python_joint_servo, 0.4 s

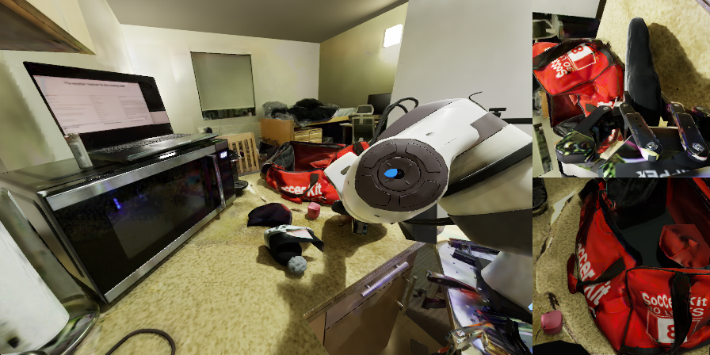R joints -54 -21 97 -133 -28 105 44, 384 143 142, 14 -80 -58, -10 57 -82, 38. Camera 347 613 408, 54 -76 -37, -83 -55 -7
arm.servo_j([-0.943, -0.360, 1.687, -2.325, -0.483, 1.825, 0.760])
arm.gripper.move(0.038)

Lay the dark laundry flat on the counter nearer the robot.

arm.servo_j([-0.995, -0.383, 1.742, -2.323, -0.464, 1.844, 0.756])
arm.gripper.move(0.078)
